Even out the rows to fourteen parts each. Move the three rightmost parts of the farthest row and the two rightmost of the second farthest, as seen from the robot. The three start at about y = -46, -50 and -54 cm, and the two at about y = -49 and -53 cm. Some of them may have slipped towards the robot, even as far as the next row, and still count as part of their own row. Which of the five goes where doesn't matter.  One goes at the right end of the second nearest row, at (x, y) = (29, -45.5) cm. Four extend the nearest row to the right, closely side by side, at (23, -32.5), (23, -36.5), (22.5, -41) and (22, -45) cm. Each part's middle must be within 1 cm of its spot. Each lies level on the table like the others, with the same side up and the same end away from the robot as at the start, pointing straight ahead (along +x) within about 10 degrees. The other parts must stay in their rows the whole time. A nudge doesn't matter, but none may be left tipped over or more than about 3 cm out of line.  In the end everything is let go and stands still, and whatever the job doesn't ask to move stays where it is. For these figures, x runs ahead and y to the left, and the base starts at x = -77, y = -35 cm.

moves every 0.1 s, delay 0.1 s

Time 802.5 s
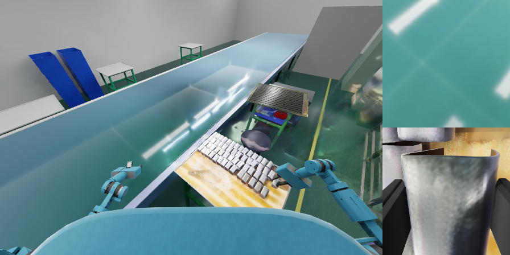C543 R629709343476595521569532435038e641644252 L394705371499567574600500501072e390657240 E500543

R497502501
R494504502
R492504501
R492504501499500499500
R492505502
R492505502
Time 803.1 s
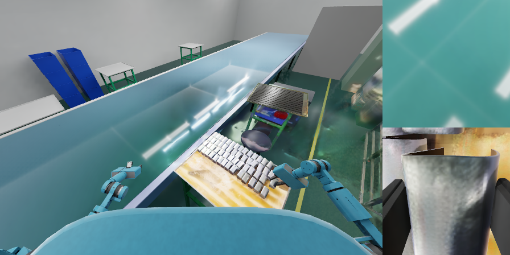C543 R626712344477595521570531435038e639645253 L394705371499567574600500501072e390657240 E500543

R494505501
R497506501
R498507502
R498506502
R498503501
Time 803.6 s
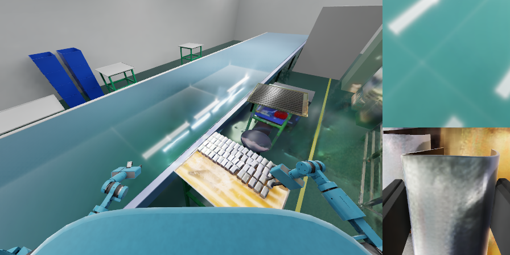C543 R624715345477595521569531435038e637645254 L394705371499567574600500501072e390657240 E500543

R499503500
R500504500
R500504500
R500504500
R500504499
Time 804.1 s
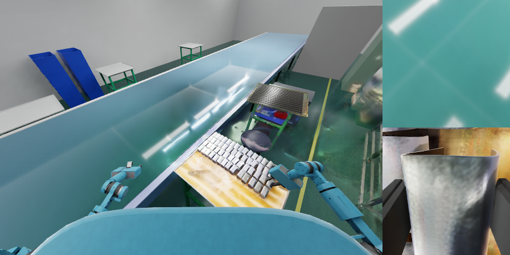C543 R624717345477595521569531435038e636646254 L394705371499567574600500501072e390657240 E500543

R500503499
R500503500
R500503500
hold
R499501500
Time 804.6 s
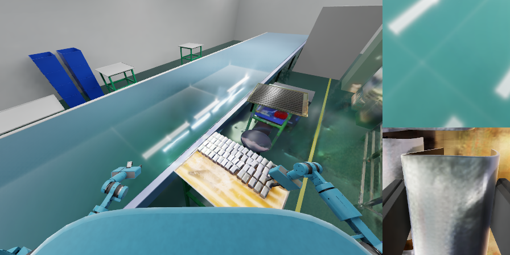C543 R624719345477595521569531435038e636646254 L394705371499567574600500501072e390657240 E500543

R500502500
R500502500
R500502500
R500502500
R500502500
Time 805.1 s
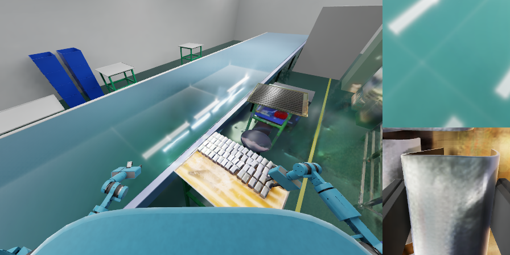C543 R624720345477595521569531435038e636646254 L394705371499567574600500501072e390657240 E500543

R499502500
R499502500
R500501500
R500501500
hold
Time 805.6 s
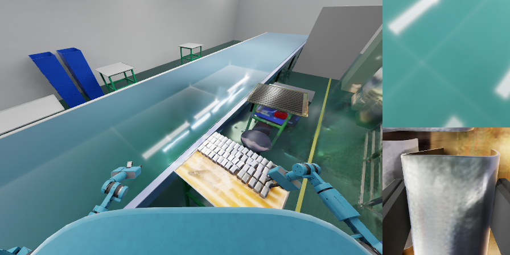C543 R624721345477595521569531435038e635646254 L394705371499567574600500501072e390657240 E500543

hold
hold
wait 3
R500496499500500500514
R501493499500500500510
R502487500
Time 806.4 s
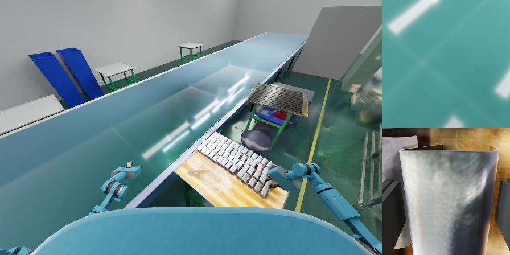C543 R623721345477595521570531435050e636646254 L394705371499567574600500501072e390657240 E500543

R502482501
R505475503
R507469503
R509467504
R510467505
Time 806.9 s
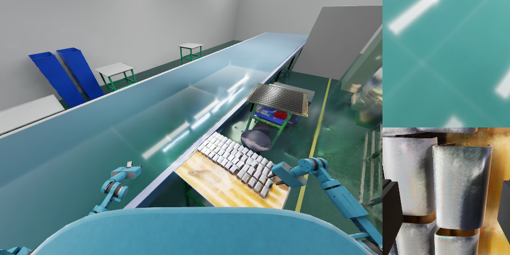C543 R626707345477595520570530435049e639644256 L394705371499567574600500501072e390657240 E500543

R506481503
R502496501
hold
hold
hold
R498480499503501497524
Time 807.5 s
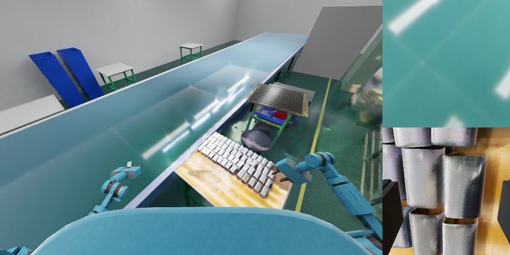C543 R628702346477595521570531435049e642642257 L394705371499567574600500501072e390657240 E500543

R496461498505501493524
R495456498506501492512
R495456499506501492500
R495457499506501492500
R495456499506501492500
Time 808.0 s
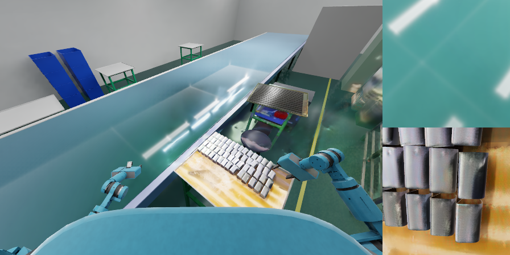C543 R625680345492595531571527436072e643642257 L394705371499567574600500501072e390657240 E500543

R494455499506501492500
R495455500507501492500
R497475501504500496500
R498494501
hold
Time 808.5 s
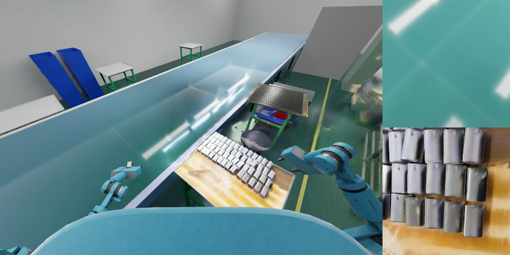C543 R624663345502592538573525437072e643640261 L394705371499567574600500501072e390657240 E500543

hold
hold
hold
hold
hold
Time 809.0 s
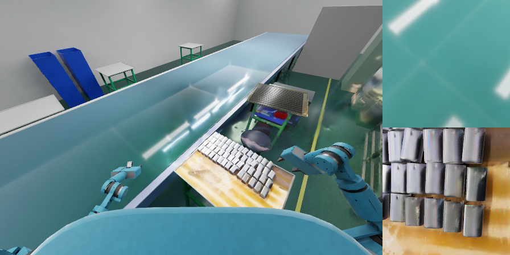C543 R624663345502592538573525437072e643640261 L394705371499567574600500501072e390657240 E500543

hold
hold
hold
hold
hold
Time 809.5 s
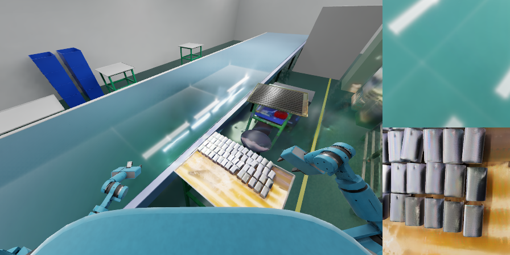C543 R624663345502592538573525437072e643640261 L394705371499567574600500501072e390657240 E500543

hold
hold
hold
hold
hold
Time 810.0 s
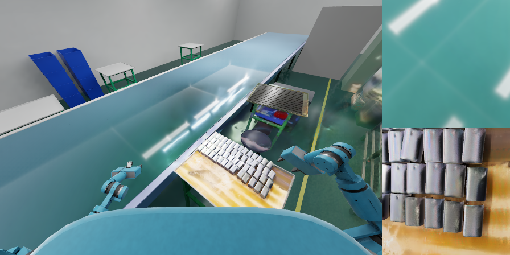C543 R624663345502592538573525437072e643640261 L394705371499567574600500501072e390657240 E500543

done
